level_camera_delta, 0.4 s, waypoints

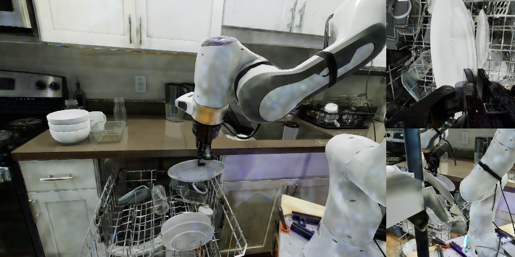R 40 281 509, -3 95 31, 17 31 -94, 6. Camera 390, 2 33 94, 100 -6 0

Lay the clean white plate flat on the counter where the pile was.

R465494639563498514494
